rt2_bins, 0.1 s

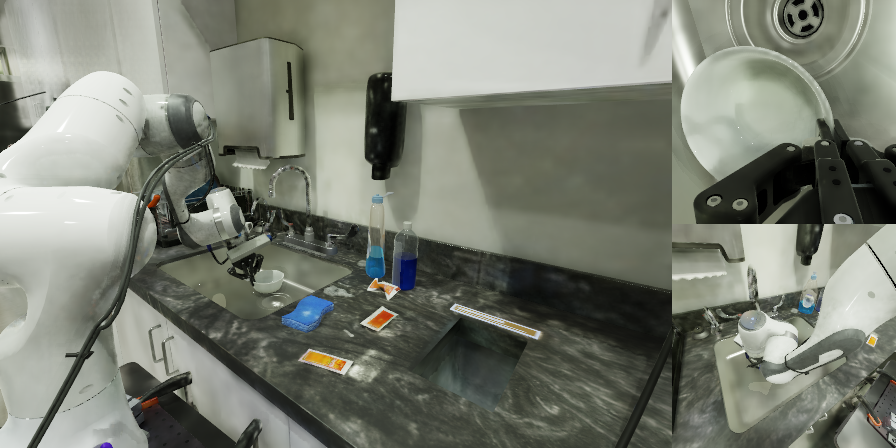R 611 380 -101, 25 -9 -97, -91 31 -26, 6. Camera -88 -480 404, 78 56 -27, 58 -81 0

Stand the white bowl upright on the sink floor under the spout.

0 128 129 130 128 128 128 193
